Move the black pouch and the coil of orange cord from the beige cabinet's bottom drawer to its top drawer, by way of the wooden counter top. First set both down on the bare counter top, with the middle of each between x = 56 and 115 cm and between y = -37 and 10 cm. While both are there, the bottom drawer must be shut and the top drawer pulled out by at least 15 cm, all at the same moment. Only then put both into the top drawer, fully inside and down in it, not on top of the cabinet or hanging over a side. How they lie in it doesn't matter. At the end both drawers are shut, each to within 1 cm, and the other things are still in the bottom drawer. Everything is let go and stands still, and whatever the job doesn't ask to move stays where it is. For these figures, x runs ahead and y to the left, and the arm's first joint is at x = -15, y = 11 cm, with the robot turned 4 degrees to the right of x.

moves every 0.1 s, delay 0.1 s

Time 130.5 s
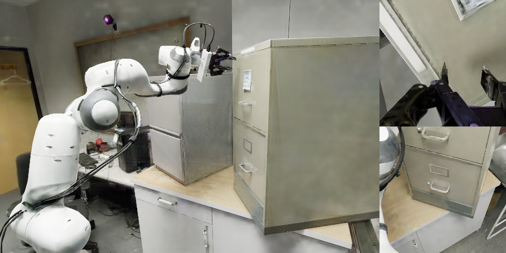C513 R552485505596513525476585547052e425520401

R447512486499502504500
R455513485499502504500
R468512488499502504500
R479511491499502504500
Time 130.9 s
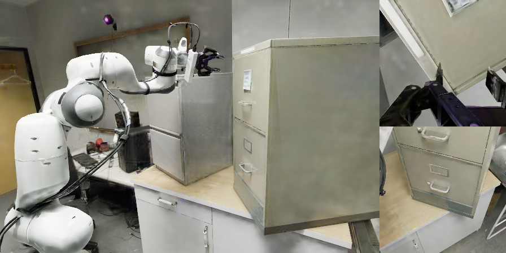C513 R539485503596514525475585547060e418514393

R487509494499502503500
R491508496498502502500
R492506497498502502500
R492505498499502502500
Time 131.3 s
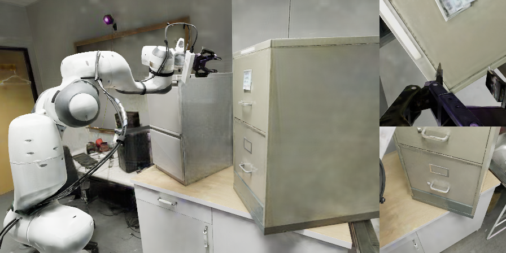C513 R536487502595515525474584547060e416513390

R493502498
R495501499
R498500499
hold
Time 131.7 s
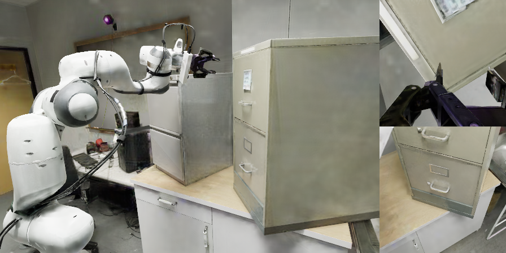C513 R534488502596517524473584547060e415513389

hold
hold
hold
hold
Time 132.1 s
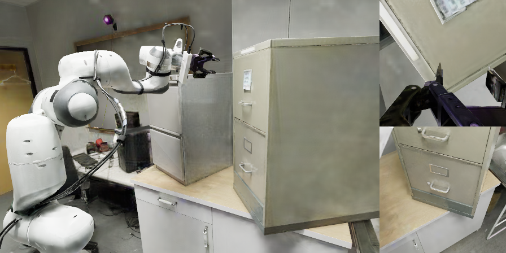C513 R534488501596517524473584547060e415513389

hold
hold
hold
hold
